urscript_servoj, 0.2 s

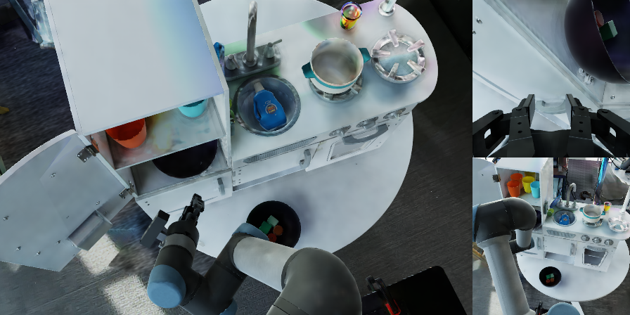R joints -146 -35 102 -183 -130 -11, 572 356 -76, 63 -35 -69, 33 -68 65, 37. Camera 311 338 1119, 27 -10 -96, -35 -94 0
servoj([-2.5467, -0.6037, 1.7763, -3.1868, -2.2702, -0.1839])
rq_move(144)

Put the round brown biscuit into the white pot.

servoj([-2.5949, -0.5844, 1.8104, -3.2056, -2.1982, -0.2566])
rq_move(143)
